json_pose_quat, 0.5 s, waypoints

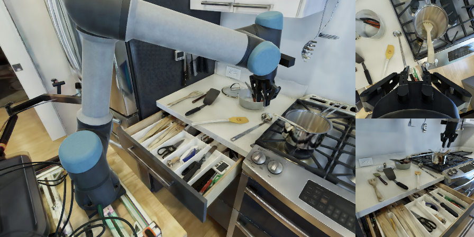R 607 -255 254, 18 -7 -98, -38 -93 0, 34. Camera -68 -505 632, 55 60 -58, 72 -69 -3
{"arm": {"position": [0.607, -0.255, 0.254], "rotation": [0.018, 0.977, -0.191, 0.094], "gripper": 0.034}}

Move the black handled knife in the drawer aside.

{"arm": {"position": [0.554, -0.199, 0.070], "rotation": [0.014, 0.995, -0.091, 0.050]}}
